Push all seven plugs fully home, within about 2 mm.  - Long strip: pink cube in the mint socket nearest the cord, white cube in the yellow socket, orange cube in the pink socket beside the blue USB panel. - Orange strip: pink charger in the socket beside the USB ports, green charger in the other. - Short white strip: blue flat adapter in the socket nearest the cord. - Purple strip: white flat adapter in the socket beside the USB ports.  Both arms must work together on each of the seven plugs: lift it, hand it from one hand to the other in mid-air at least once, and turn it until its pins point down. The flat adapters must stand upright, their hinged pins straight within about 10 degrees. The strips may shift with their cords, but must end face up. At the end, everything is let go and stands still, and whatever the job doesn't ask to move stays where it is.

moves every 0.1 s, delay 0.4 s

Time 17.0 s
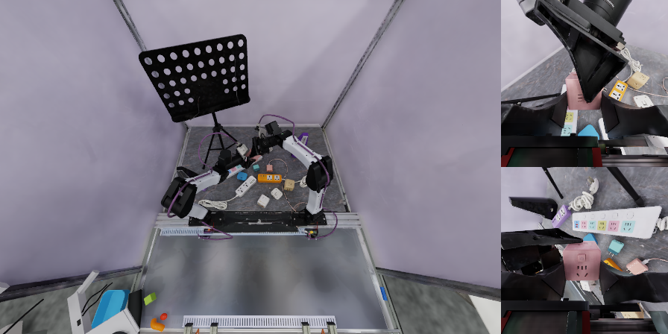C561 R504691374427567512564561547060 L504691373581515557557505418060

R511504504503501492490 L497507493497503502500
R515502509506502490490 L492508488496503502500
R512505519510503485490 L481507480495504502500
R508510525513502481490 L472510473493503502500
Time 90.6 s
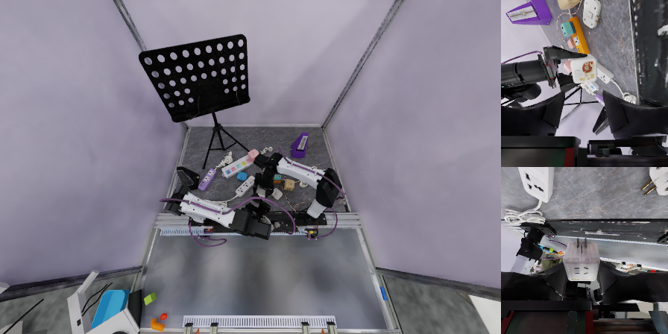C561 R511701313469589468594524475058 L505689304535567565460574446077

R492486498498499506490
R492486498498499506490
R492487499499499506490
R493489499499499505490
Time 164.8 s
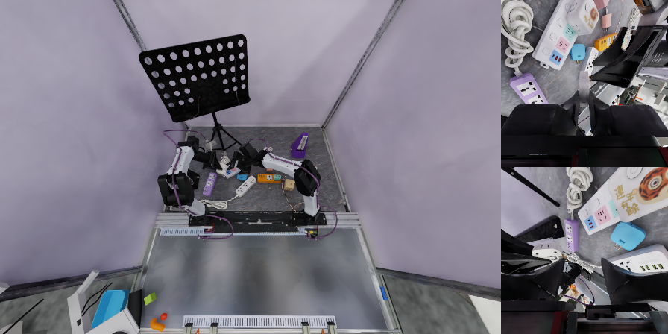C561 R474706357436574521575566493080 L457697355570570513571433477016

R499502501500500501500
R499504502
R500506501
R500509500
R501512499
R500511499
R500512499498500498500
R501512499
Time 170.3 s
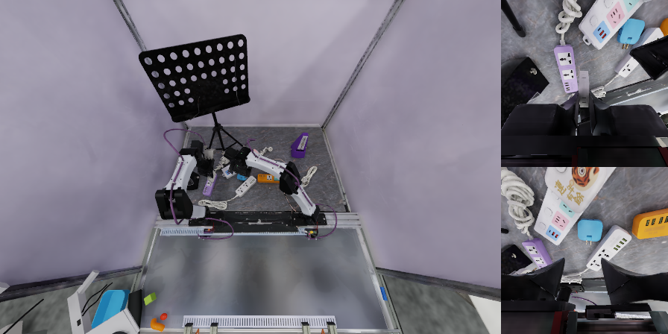C561 R482715354494596528595514471080 L441705346520596518596485477016

R501498505504502496500 L483513503503496512490
R505500502503502496500 L484512502502497511490
R506501502502502496500 L484511502502497511490
R507501502502502497500 L485510501501497511490
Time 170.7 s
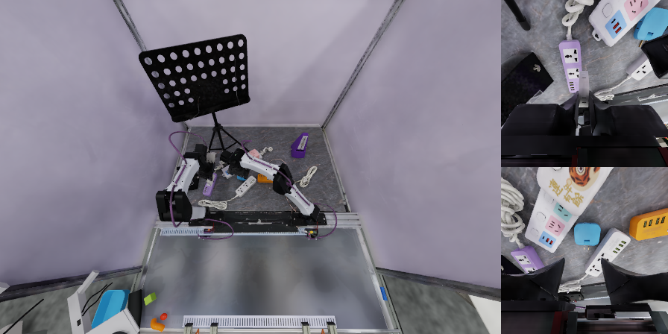C561 R482719355504595530595505469080 L439710344510598518597494478016

R507502502502502496500 L485509501501497510490
R507502502502502496500 L485507502501497510490
R506499502502502497500 L485506503502497510490
R505499502502502497500 L485505503502497510490
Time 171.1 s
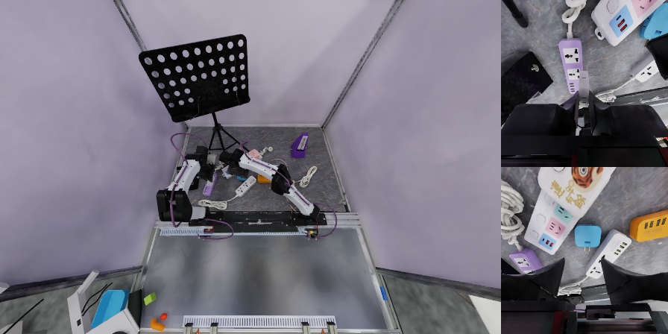C561 R482720355506595530595504469080 L439713344509598517597495478016

R505499502502502498500 L485505503502497510490
R504499502502502498500 L485505503502497510490
R503499501 L486503503501498509490
R503500500 L488502502501498508490
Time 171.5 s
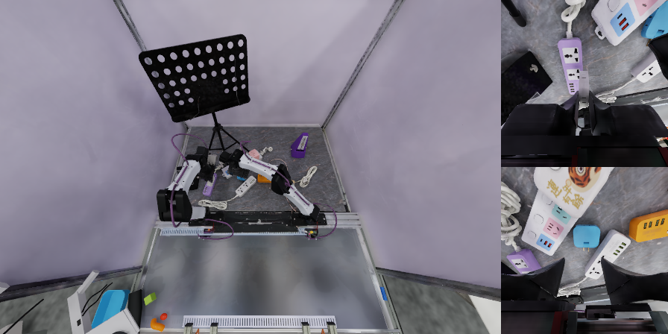C561 R482721355507595530595503469080 L439714343508598517597496478016

L491500502501499506490
L494500501501499504490
L496500500
hold
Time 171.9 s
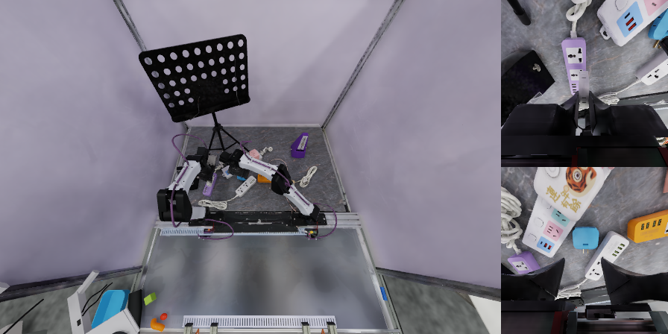C561 R483721356509594532595502467080 L437715344504598518598500479016

hold
hold
hold
L502501501
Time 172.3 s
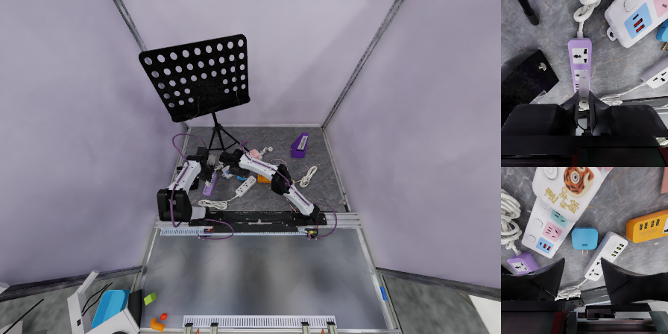C561 R483721356510594532594502467080 L435715344499598519598504480016

L502503502501500499490
L502505501
L502506500
L501504499
L501502500500500499490
L501500501
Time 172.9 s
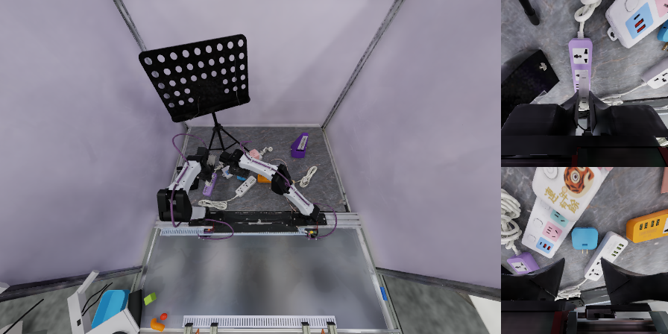C561 R483721356510594532594502467080 L435716344499598519598505480016

hold
hold
hold
hold
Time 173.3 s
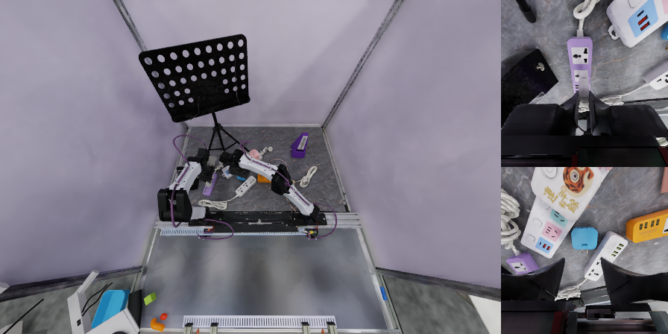C561 R483721356510594532594501467080 L435717343499598519598504480016

hold
hold
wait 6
L500501501
L501502503501500500490
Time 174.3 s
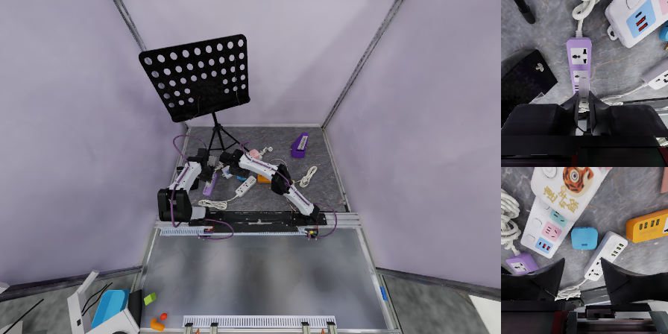C561 R483721356510594532594501467080 L435717344500598519598504480016

L501503503
L501504502
L500505500
L500507498
L500507496
L500508495
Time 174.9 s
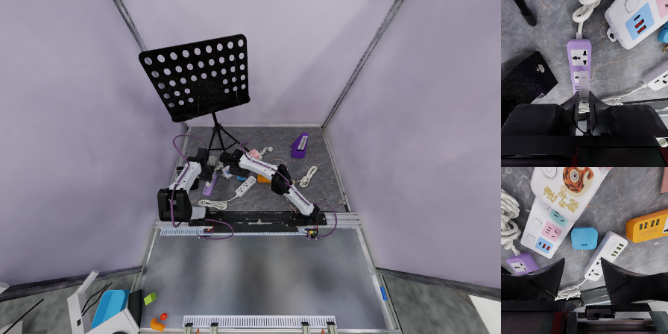C561 R483721356510594532594501467080 L436717344500598520598504480016

L500500500500500500490
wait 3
L499498498499499500490
L498497496498498500490
L500496496498499500490
L503495497499500500490
L503496497
L502497497
L501499496
L501500495498499500490
L500500495
L501499495
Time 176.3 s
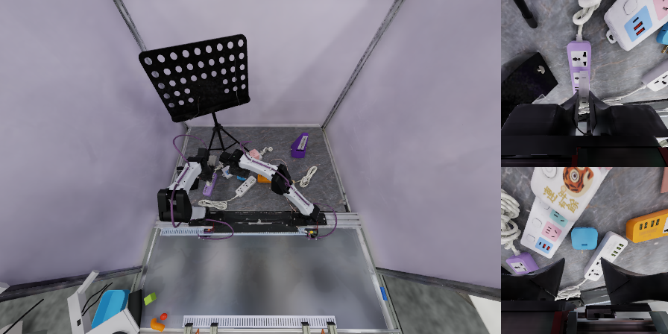C561 R483721356510594532594501467080 L436717345500598521598504480016

L500500495
L500500495
L500499495
L500500495
L500499495
L500499496
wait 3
L500500502
